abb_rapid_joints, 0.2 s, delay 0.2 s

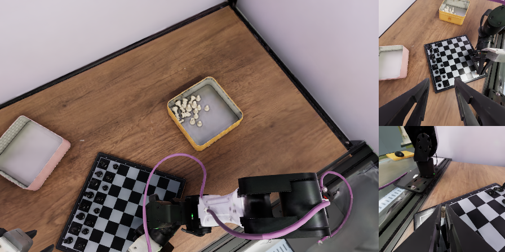R joints 62 119 50 42 -43 -20, 116 161 52, -30 89 -34, 95 32 -1, 7. L joints 18 78 69 -76 42 81, 258 272 204, 27 -61 -75, -91 -42 1, 44. Camera 152 -9 750, 29 -19 -94, -52 -86 2
T_ROB_R: MoveAbsJ [62.1,119.4,49.6,42.2,-42.8,-19.6], vmax, fine, tool0;
T_ROB_R: g_MoveTo 6.8;
T_ROB_L: MoveAbsJ [18.4,78.1,68.9,-75.9,41.9,81.5], vmax, fine, tool0;
T_ROB_L: g_MoveTo 43.6;

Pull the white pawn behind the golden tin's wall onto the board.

T_ROB_R: MoveAbsJ [62.1,119.4,49.6,42.7,-43.3,-19.6], vmax, fine, tool0;
T_ROB_R: g_MoveTo 0.6;
T_ROB_L: g_MoveTo 43.4;
